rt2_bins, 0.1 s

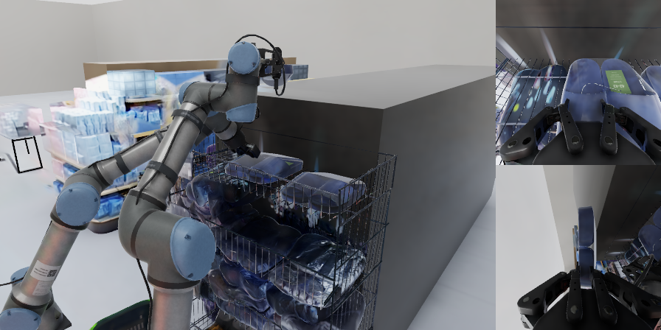R 615 -186 1583, 78 61 -13, -11 -8 -99, 19. L 689 -113 1248, 70 1 -71, 3 -100 2, 58. Camera -279 -1003 1648, 69 65 -31, 68 -73 0

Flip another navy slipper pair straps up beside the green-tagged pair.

0 127 128 128 127 129 128 255 128 128 128 128 129 128 198
